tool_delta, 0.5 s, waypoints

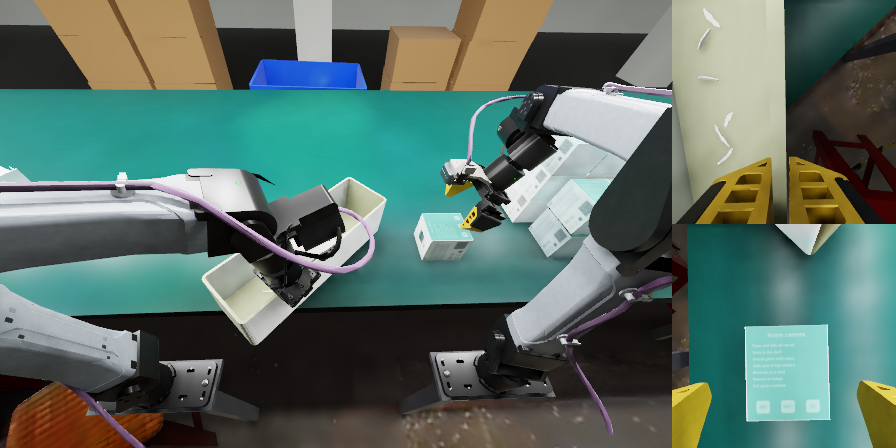R 278 396 388, -46 89 -1, -2 0 100, 92. L -64 425 212, 12 98 17, 75 3 -66, 5. Camera 546, 1 76 65, 100 -2 0

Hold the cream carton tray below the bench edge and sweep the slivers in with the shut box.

R499502501500500500501 L573449511497504503495
